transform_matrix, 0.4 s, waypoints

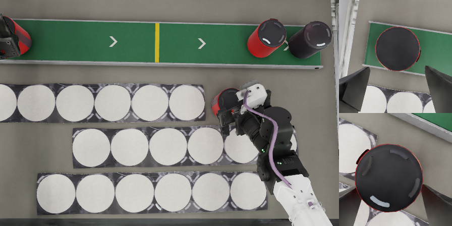R 399 -220 72, 71 32 -63, 40 -92 -1, 91. L 554 400 158, 75 13 -65, 17 -99 0, 90. Camera 303 -12 878, 10 -3 -99, 1 -100 3
right matrix: 0.585 0.401 0.705 0.399 0.247 -0.916 0.316 -0.220 0.773 -0.010 -0.635 0.072; gripper: 0.091
left matrix: 0.642 0.170 0.748 0.554 0.109 -0.985 0.131 0.400 0.759 -0.003 -0.651 0.158; gripper: 0.090

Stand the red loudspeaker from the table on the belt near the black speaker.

right matrix: 0.548 0.398 0.736 0.421 0.225 -0.917 0.328 -0.209 0.806 -0.014 -0.592 0.077
left gripper: 0.091
